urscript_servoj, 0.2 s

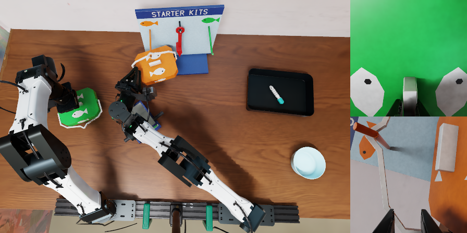R joints 55 158 117 50 68 65, 495 163 151, 97 -25 5, -3 -28 -96, 18. L joints 21 123 100 -67 1 -91, 385 407 80, -1 0 -100, 93 37 -1, 9. Camera 145 6 874, 25 1 -97, 3 -100 0
servoj([0.9686, 2.7551, 2.0395, 0.8659, 1.1902, 1.1287]) # right
rq_move(208) # right
servoj([0.3751, 2.1554, 1.7407, -1.1773, 0.0159, -1.5898]) # left
rq_move(232) # left

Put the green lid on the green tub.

servoj([1.0143, 2.6578, 1.9535, 0.9156, 1.3060, 1.0943]) # right
rq_move(210) # right
servoj([0.3772, 2.1968, 1.7161, -1.1757, 0.0178, -1.5872]) # left
rq_move(255) # left
